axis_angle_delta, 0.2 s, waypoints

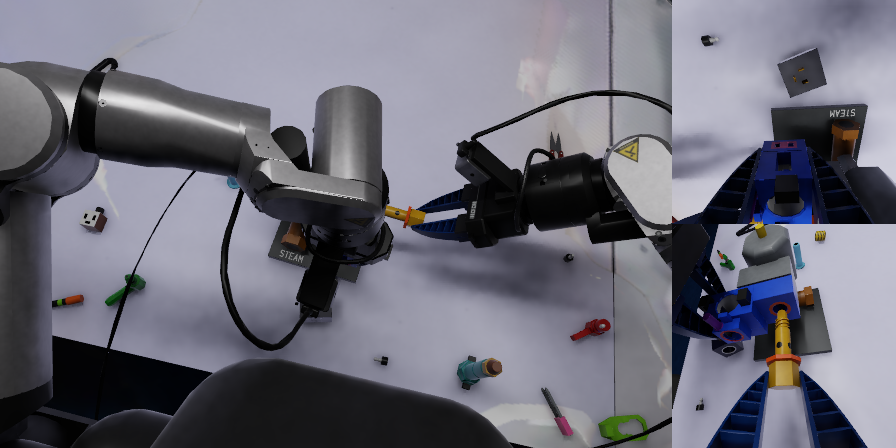R 413 -90 128, -9 78 -62, 96 -10 -26, 29. L 336 16 126, -1 0 -100, 11 99 0, 44. Camera 127 -17 776, 36 8 -93, 22 -98 0

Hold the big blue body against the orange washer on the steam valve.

right position: -0.1 0.6 0.0; rotation: -0.47 0.17 0.87 0.3; gripper: 0.0
left position: 0.0 0.0 0.0; rotation: 0.44 0.90 -0.05 0.1; gripper: 0.0
